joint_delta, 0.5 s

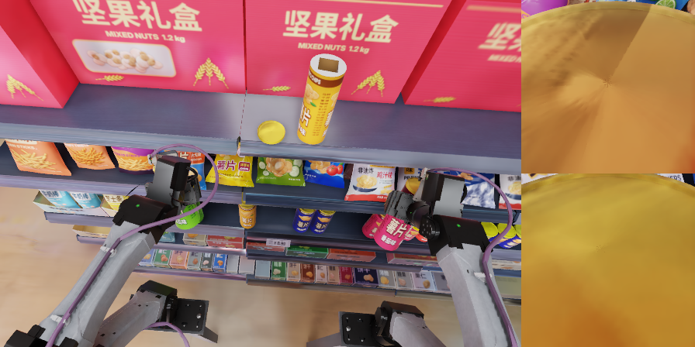R joints -5 57 50 -43 9 10, 274 -327 521, 62 -20 -76, -30 -95 1, 68. L joints -13 56 48 -41 -22 -23, 278 278 528, 68 22 -70, 31 -95 0, 68. Camera -85 46 1173, 55 2 -84, 7 -100 2

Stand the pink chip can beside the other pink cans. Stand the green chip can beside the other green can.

R506498338691476469489 L459517342686492506489
